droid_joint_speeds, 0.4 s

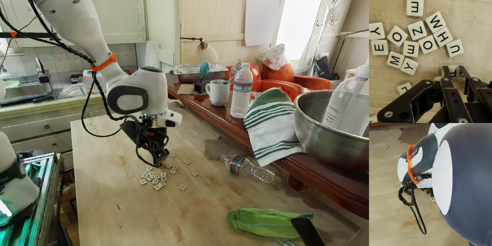R joints -10 11 3 -145 -3 157 -16, 455 -48 15, -1 0 -100, -20 98 0, 17. Camera 307 -601 478, 38 80 -46, 91 -42 1

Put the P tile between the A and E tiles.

[0.00, -0.09, 0.00, -0.01, 0.02, -0.09, -0.01, 1.00]
